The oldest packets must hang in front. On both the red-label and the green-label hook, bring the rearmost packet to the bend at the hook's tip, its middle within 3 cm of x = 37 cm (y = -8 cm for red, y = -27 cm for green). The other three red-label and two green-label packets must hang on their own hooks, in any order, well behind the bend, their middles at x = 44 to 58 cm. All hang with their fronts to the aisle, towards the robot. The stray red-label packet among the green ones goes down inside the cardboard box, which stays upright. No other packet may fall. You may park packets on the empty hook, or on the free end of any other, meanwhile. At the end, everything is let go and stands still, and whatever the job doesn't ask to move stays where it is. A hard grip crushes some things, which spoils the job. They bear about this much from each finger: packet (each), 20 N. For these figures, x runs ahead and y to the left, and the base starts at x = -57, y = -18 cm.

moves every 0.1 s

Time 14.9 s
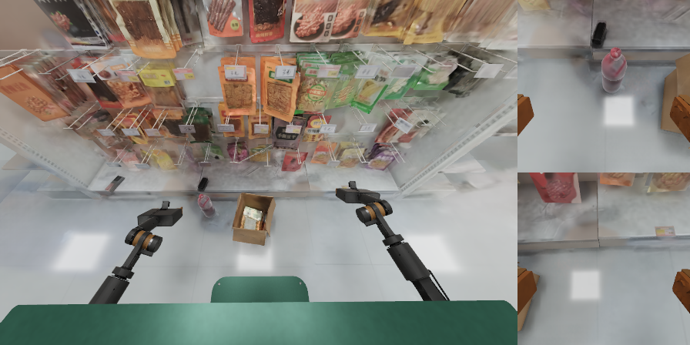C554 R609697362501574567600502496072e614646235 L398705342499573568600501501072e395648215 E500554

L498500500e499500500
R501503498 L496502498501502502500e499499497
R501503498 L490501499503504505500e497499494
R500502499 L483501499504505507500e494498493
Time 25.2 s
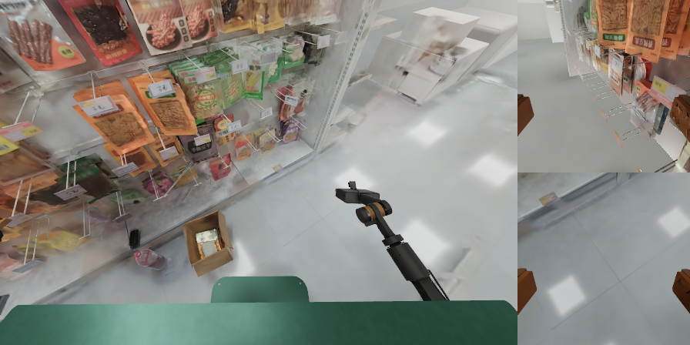C554 R606693369500575567600502497072e611643242 L332608304557491582418499557072e344609190 E500554

B503503480
B503503479
B503503480
B503503480
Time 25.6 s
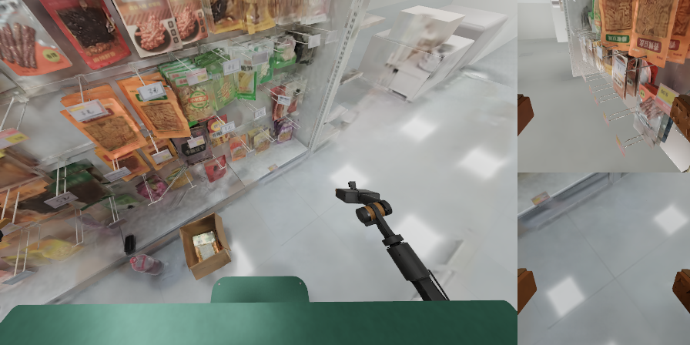C554 R606693369500575567600502497072e611643242 L332608304557491582418499557072e344609190 E500554

B503503480
B503503480
B503503480
B503503480
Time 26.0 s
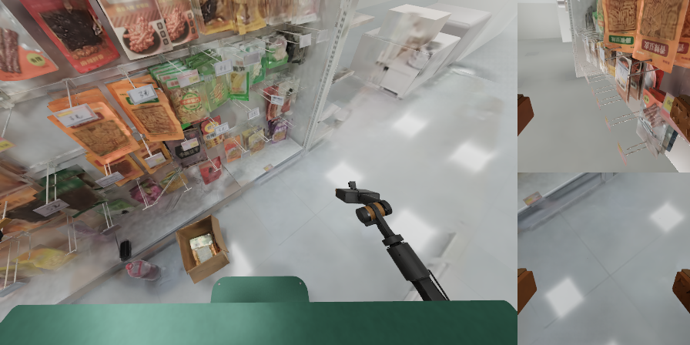C554 R606693369500575567600502497072e611643242 L332608304557491582418499557072e344609190 E500554

B503503480
B503503480
B503503479
B503503479
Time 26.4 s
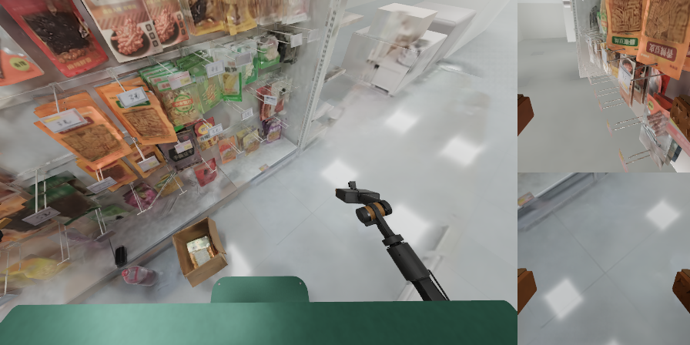C554 R606692359500575567600502497072e611642233 L331607295557491582418499557072e344608180 E500554

B503503479
B503503480
B503502480
B503502480
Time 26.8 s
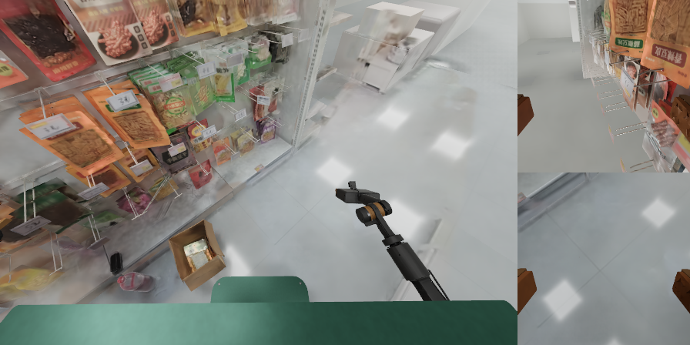C554 R606692359500575567600502497072e611642233 L331607294557491582418499557072e344608180 E500554

B503502480
B503502485
B502501491
hold
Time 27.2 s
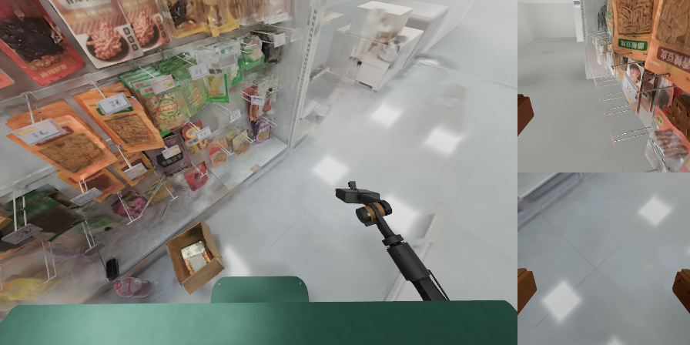C555 R612694363501575567600502496072e616644237 L337609300557491581418499558072e349610186 E500554

hold
hold
hold
hold
E744443
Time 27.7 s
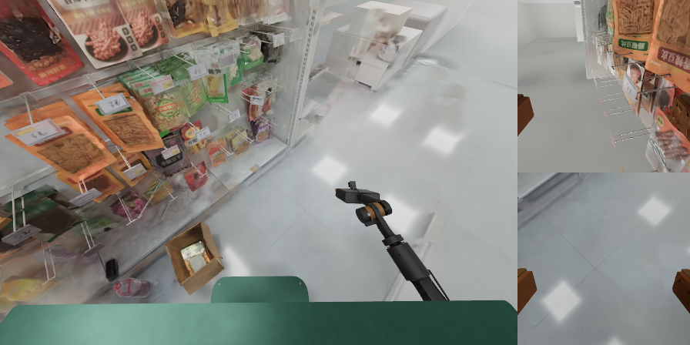C555 R611694363501575567600502496072e616644237 L336609300557491581418499557072e349610186 E506553

E744443
E699479
E629499
E557500
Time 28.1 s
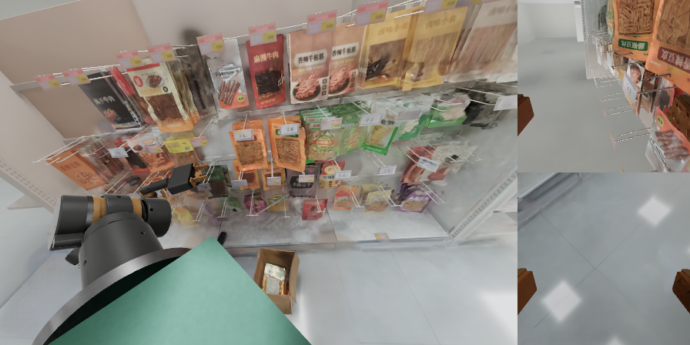C539 R663695249548575546567502426072e576645158 L426611402598491516484499599072e352612314 E546543

E513500
hold
hold
R496501503501500501500e499500500
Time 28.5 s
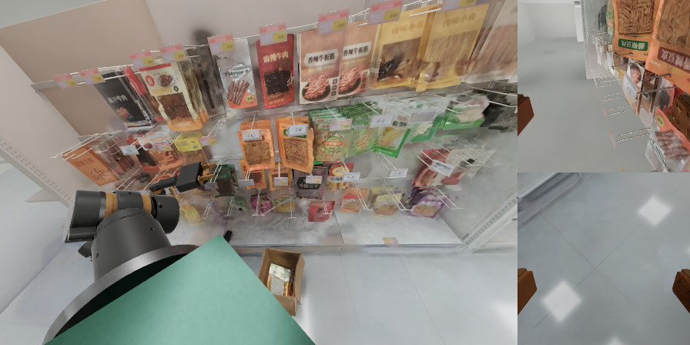C539 R663695242550575544564502423072e572645155 L433611405599491511488499599072e356612320 E549543

R486504514504500504500e497501503
R472508529509500509500e493501507
R456510542513500514500e489501510
R443510551516501518500e487501512
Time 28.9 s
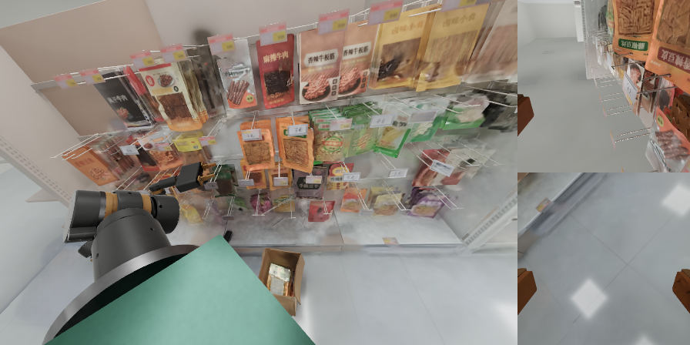C539 R648698256538574556561525425072e569645158 L433611405599491511488499599072e356612320 E549543

R430507560518502522500e484501514
R419502565519502526500e481501517
R411495568520503529500e479500519
R405487568520504533500e477499520
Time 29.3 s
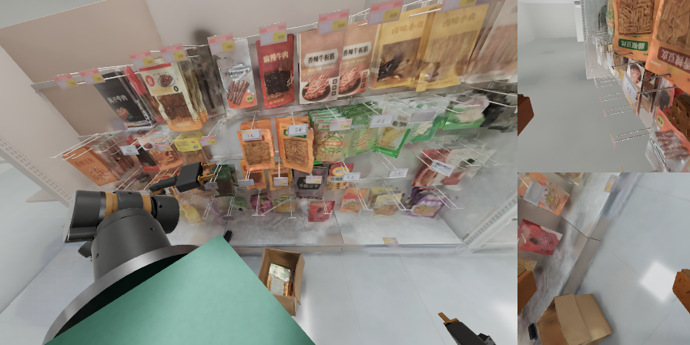C539 R612698285511564576537568437072e560646165 L433611405599491511488499599072e356612320 E549543

R398479568520504537500e475497521
R398469564519505539500e474496522
R401462557516506541500e473495521
R403455553514505543500e473493522
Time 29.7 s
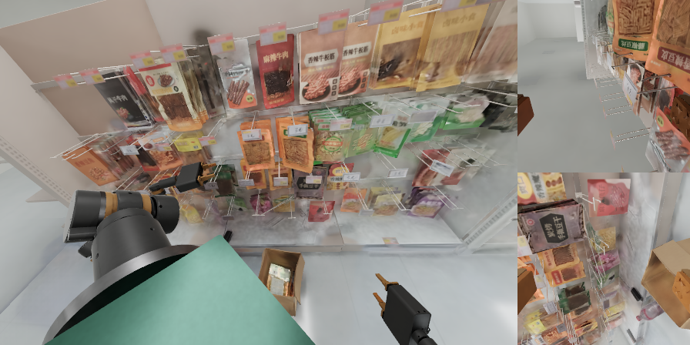C539 R569684312486539591481589459072e549644175 L433611405599491511488499599072e356612320 E549543

R410451546511505544500e474491522
R417448541509505543500e473490521
R424447535507504541500e474489520
R433450529505502540500e477489519
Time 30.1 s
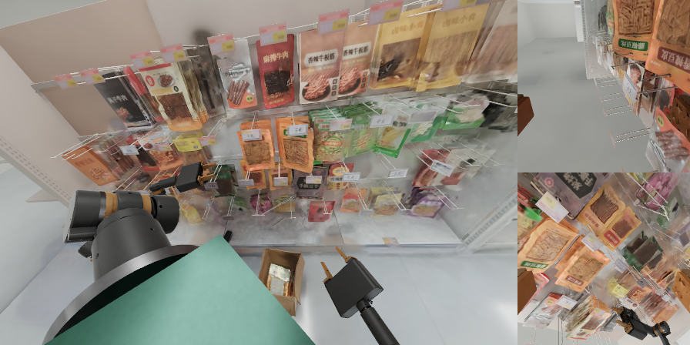C539 R534662328475513596427562472072e539640183 L433611405599491511488499599072e356612320 E549543

R441453524503502537500e479488517
R450457520501502534500e480489515
R457462516501500530500e482489513
R465468513500500525500e485490511
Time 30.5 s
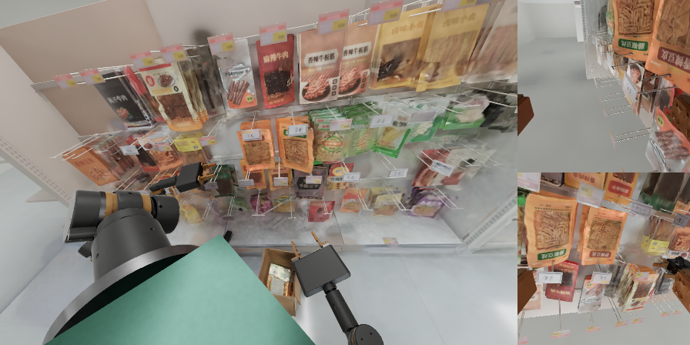C539 R514644336474498596405519475072e531635190 L433611405599491511488499599072e356612320 E549543

R473474510499500520500e488492508
R481482506499500514500e492494505
R489489503499500508500e495497503
R495496501e498499501
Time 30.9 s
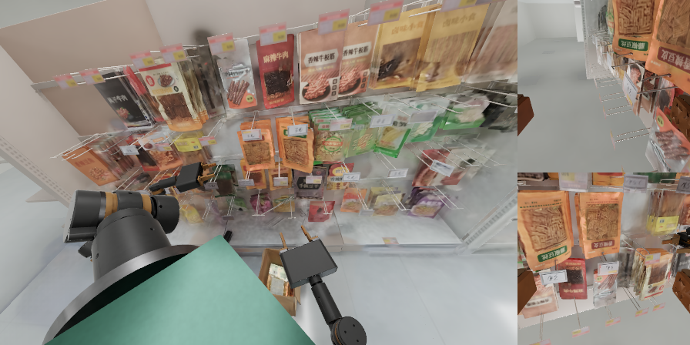C539 R506638339474495596403501474072e527633192 L433611405599491511488499599072e356612320 E549543

hold
hold
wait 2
L502501504e502501505
L507505516499501499500e507503519
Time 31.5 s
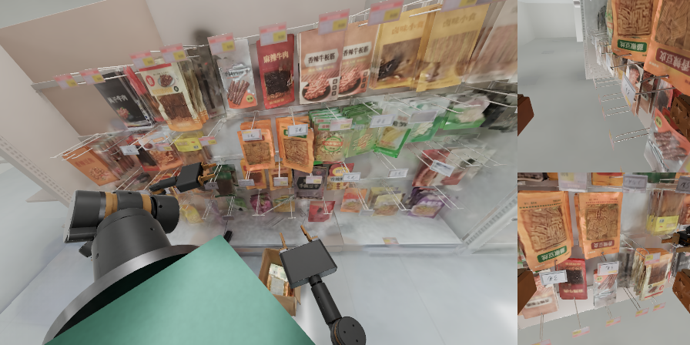C539 R508642338474495596404501474072e530636191 L435616405599490512488500599072e359616321 E549543

L514508531498502497500e515504537
L519508542499503497500e521502551
L521505549500503499500e525496558
L521500552e527490560
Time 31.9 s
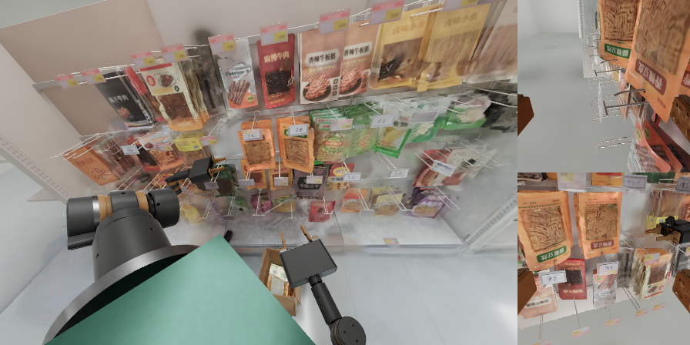C539 R508642338474495596403501474072e530636191 L443619423599488508492502600072e367615341 E549543

L517495551501501501500e526484556
L512489546502501502500e523480549
L505488537502499503500e517481536
L502490522e510488520
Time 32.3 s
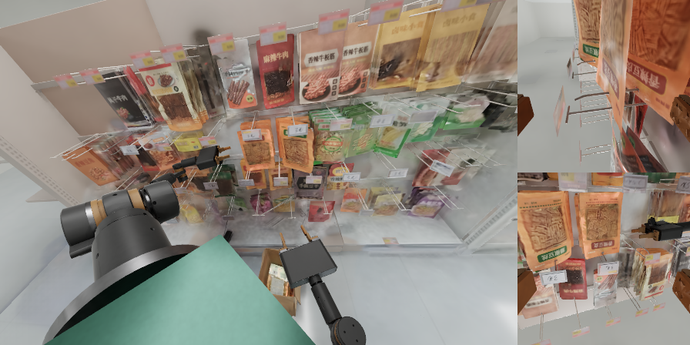C539 R506638339474495597403501474072e527633192 L445611442599491507493500600072e373604360 E549543

L502494508e504495508
L501498502
hold
hold
hold
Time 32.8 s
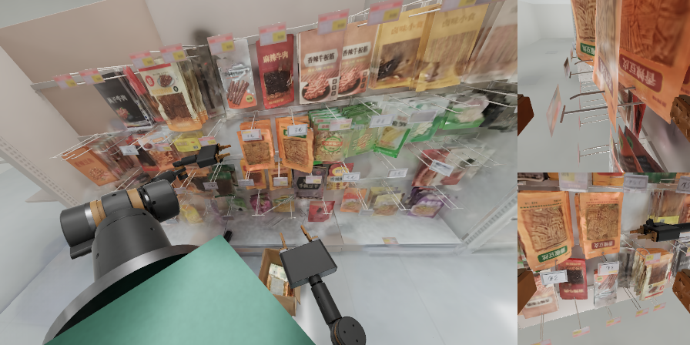C539 R506638339474495596403501474072e527633192 L445610443599491507493499600072e374603362 E549543

L506499502501500500460
L512499504501500500460
L513498504500500500467
L513498504500500500478
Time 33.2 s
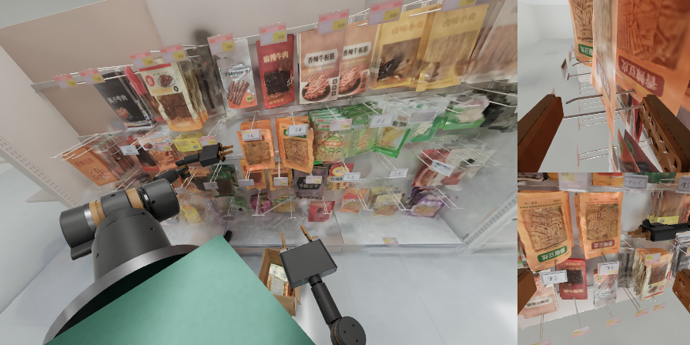C539 R506638339474495596403501474072e527633192 L449610445599491507493499600037e376603363 E549543

L513498504500500500490
L513498504
L513498504
L509499502
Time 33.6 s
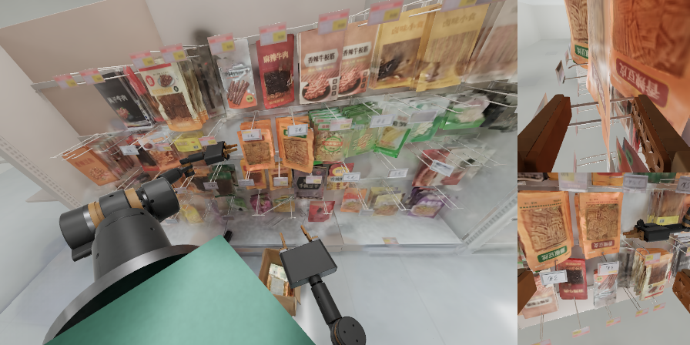C539 R506638339474495597403501474072e527633192 L455610446599491507493499600031e378603365 E549543

L509499501
L512499501
L512498501
L511498501
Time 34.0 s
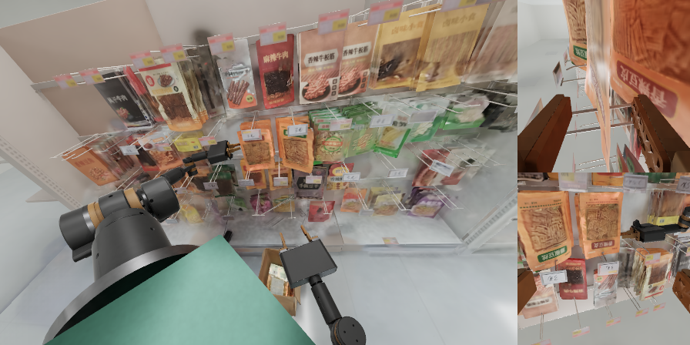C539 R506638339474495596403501474072e527633192 L459609447599491507493499600031e379604365 E549543

L510499500
L509499500
L508499500
L507499501
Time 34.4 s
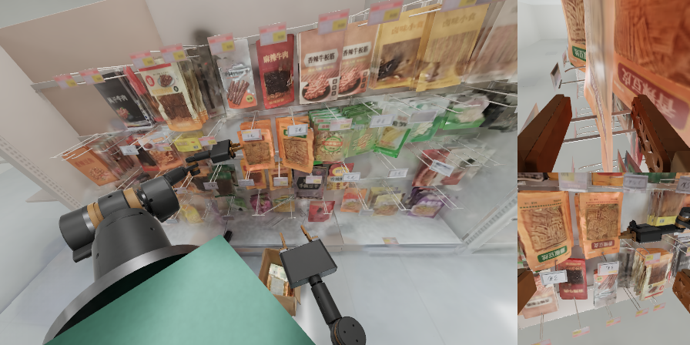C539 R506638339474495596403501474072e527633192 L463609447599491507493499600031e380604366 E549543

L507499501
L506499500
L506499500
L504499500
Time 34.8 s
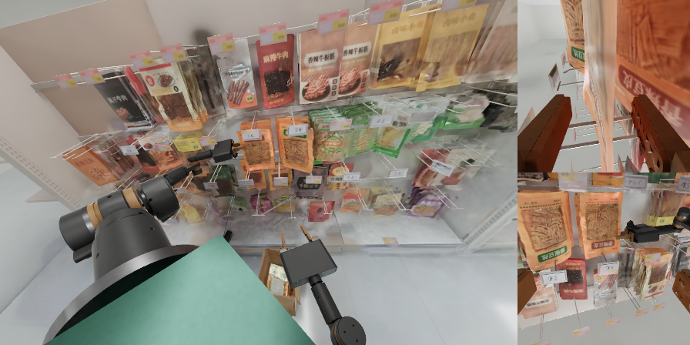C539 R506638339474495596403501474072e527633192 L465609447599491507493499600031e381605366 E549543

L503499499500500499490
L503500497500500499490
L502500497500500500495
L502500497
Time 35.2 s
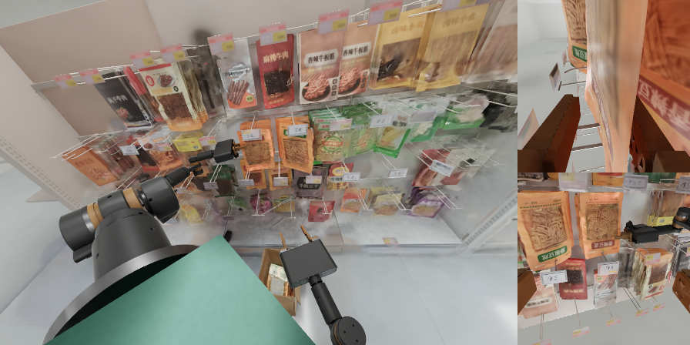C539 R506638339474495596403501474072e527633192 L466609446599491507493499600022e381605366 E549543

L502500498
L501500498
L501500498
L502500498
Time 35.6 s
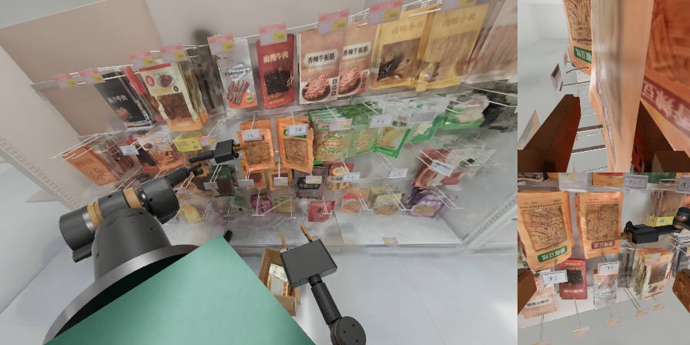C539 R506638339474495596403501474072e527633192 L467608445599491507493499600021e380606365 E549543

L502499498500501500492
L502499498500501500492
L502500499
L502500499
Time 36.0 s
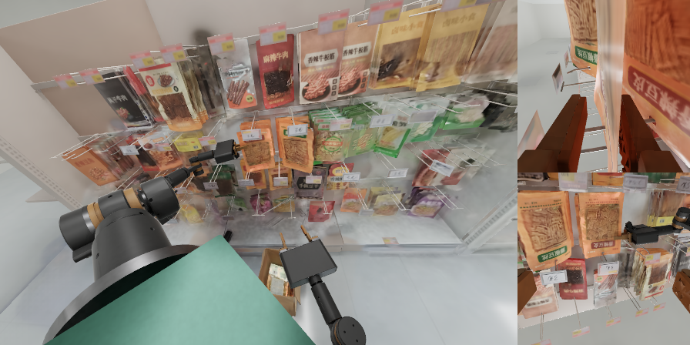C539 R506638339474495596403501474072e527633192 L468608445599491506493499600014e380606365 E549543

L502499499
L502500498
L502500498
hold
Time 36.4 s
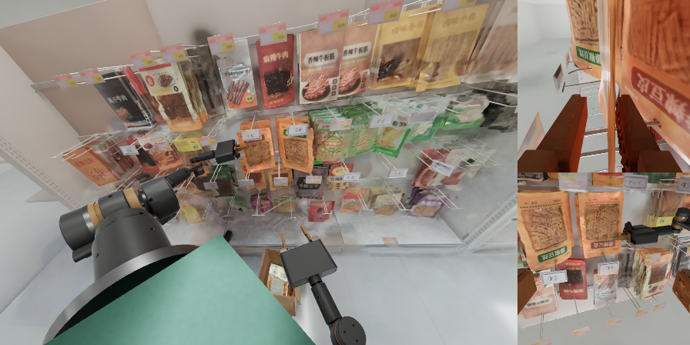C539 R506638339474495596403501474072e527633192 L469608444599491506494499600014e380606364 E549543

L501500500500500500491
L501500500500500500491
hold
hold
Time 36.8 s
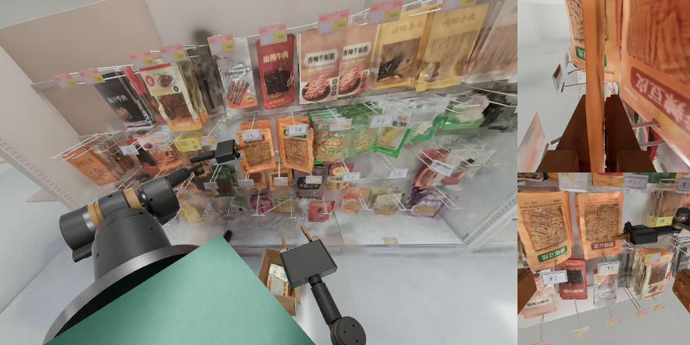C539 R506638339474495596403501474072e527633192 L469608444599491507493499600004e380606364 E549543

hold
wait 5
L499498495496500500500
L499496489491499501500
L499497486490499501500
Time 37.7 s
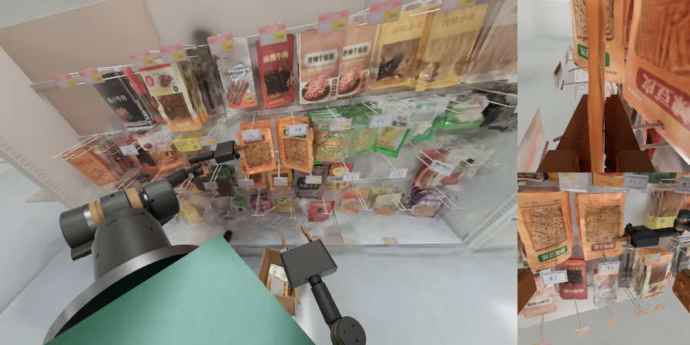C539 R506638339474495596403501474072e527633192 L469607442599492508493505600003e377607362 E549543

L499500490494500501500
L499499491494500501500
L499498488491500500500
L498499486490500500500
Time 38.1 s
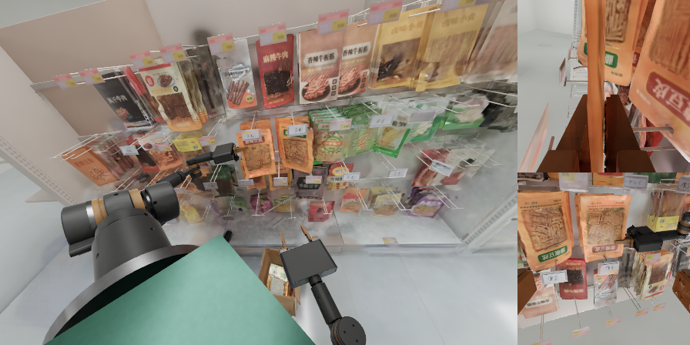C539 R506638339474495596403501474072e527633192 L469607436599494509493519598003e372607357 E549543

L499499489493500501500
L499499489493500501500
L499498488491500501500
L498498487490499501500
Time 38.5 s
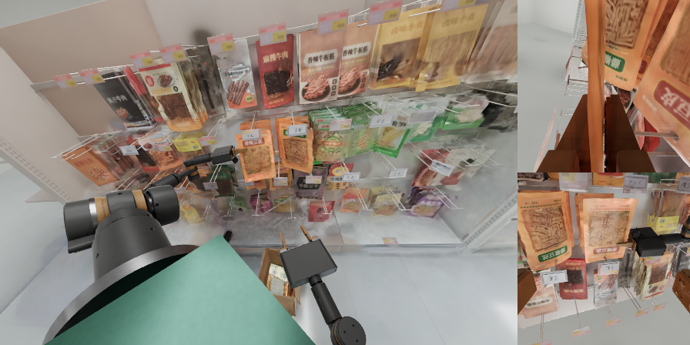C539 R506638339474495597403501474072e527633192 L468606431599496510492531595003e367606353 E549543

L499499491494499501500
L499499493
L499497493498500500500
L499496492
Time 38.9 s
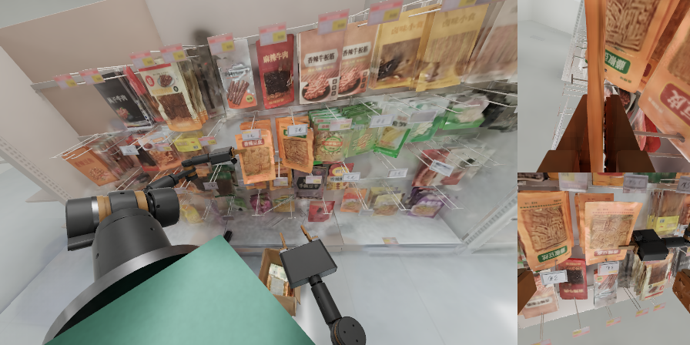C539 R506638339474495597403501474072e527633192 L468604428599497510491535593003e364605350 E549543

L500496492
L499496491
L499496490
L499498490
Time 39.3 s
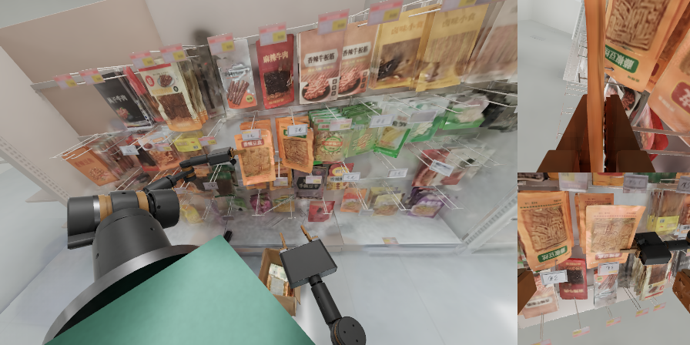C539 R506638339474495597403501474072e527633192 L468603424599497510491535593003e363605347 E549543

L499500490
L499504493
L499507497
L500508498
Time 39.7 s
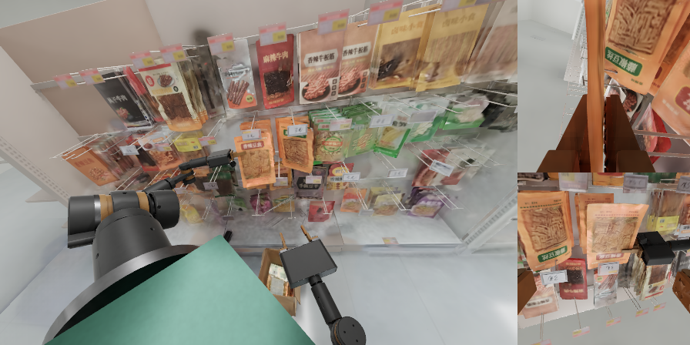C539 R506638339474495597403501474072e527633192 L468605421599497511491535593003e362607344 E549543

L500507498
L499508498
L499508498
L500507498
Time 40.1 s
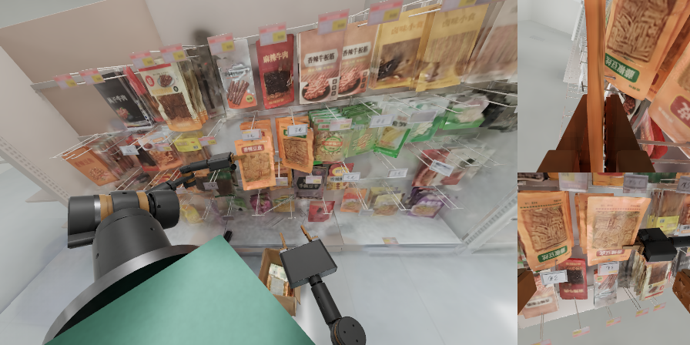C539 R506638339474495597403501474072e527633192 L467608420599497511491535593003e362608343 E549543

L500507499
L499506499
L499505499
L500504499
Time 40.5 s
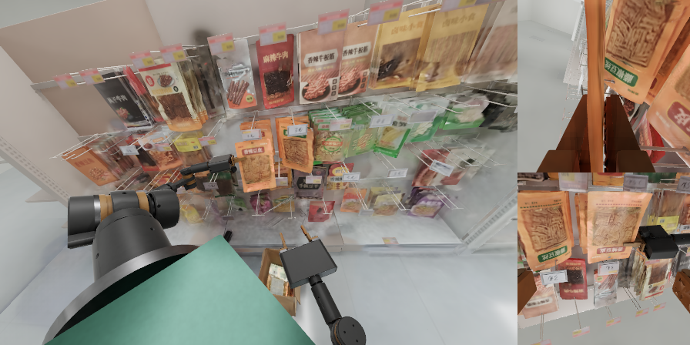C539 R506638339474495597403501474072e527633192 L467611420599497511491535593003e363609342 E549543

L500504499
L500504499
L500504499
L499503500
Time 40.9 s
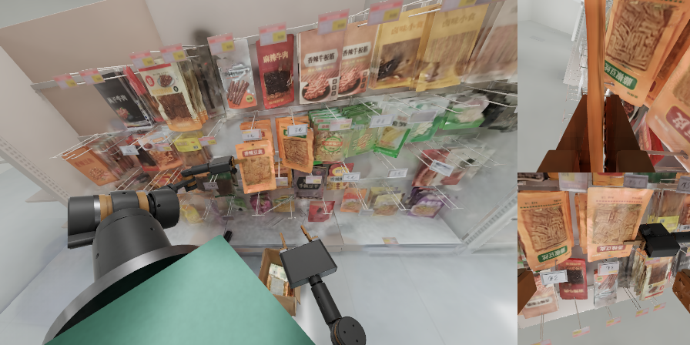C539 R506638339474495597403501474072e527633192 L467613420599497511491535593003e363610342 E549543

L499502500
L500502499
L500502500
L500502500
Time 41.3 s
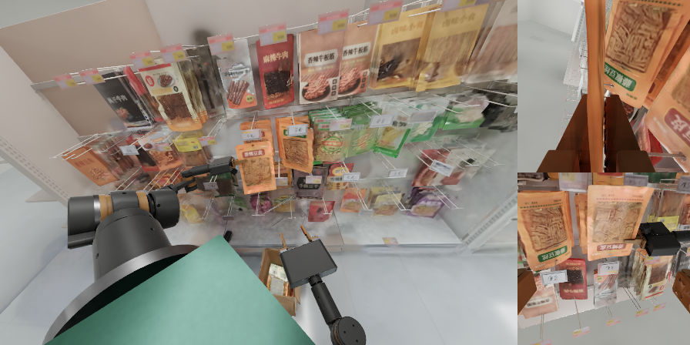C539 R506638339474495597403501474072e527633192 L467614420599497511491535593003e363610342 E549543

L500502499
L500502499
L499502500
L499502500
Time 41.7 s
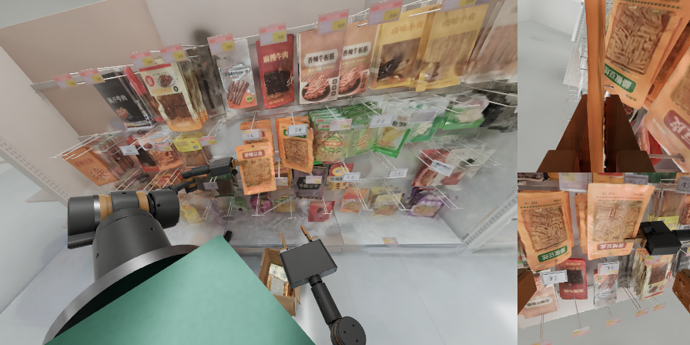C539 R506638339474495597403501474072e527633192 L467615419599497511491535593003e363611341 E549543

L500502500
L500502499
L500502499
hold
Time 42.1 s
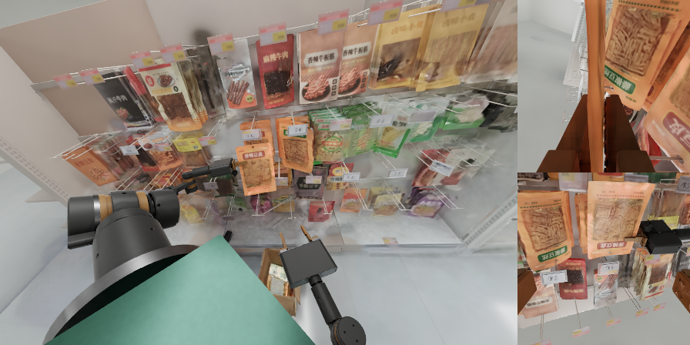C539 R506638339474495597403501474072e527633192 L467616419599497511491535593003e363611341 E549543

hold
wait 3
L493503502499500500500e498498500
L476508505498501501500e495494500
L455512509e492491499
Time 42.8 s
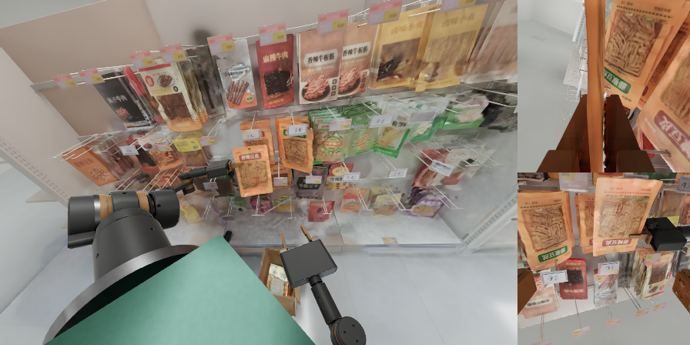C539 R506638339474495597403501474072e527633192 L462617420599498510492537593003e363610341 E549543

L437511511499499502500e490488498
L427508509e488486497
L425501505e490486499
L430494501501499499500e491487500
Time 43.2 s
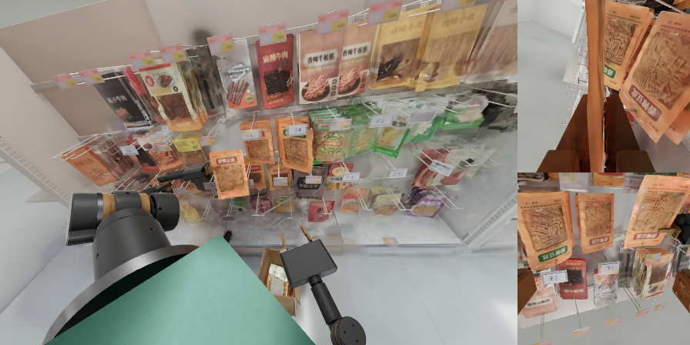C539 R506638339474495597403501474072e527633192 L429619422599498510491537592003e358604340 E549543

L444492499e493489501
L466494499e496493501
L487498500e499497501
L498500500
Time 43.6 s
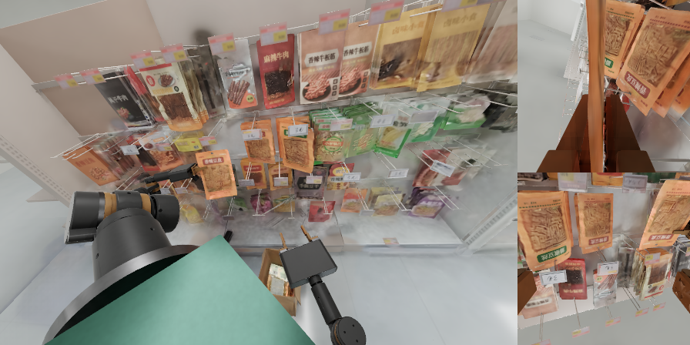C539 R508642338474495596403501474072e530636191 L419622421599498511490537593003e358605338 E549543

hold
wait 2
L503485505501501499500
L506469510
L504477507
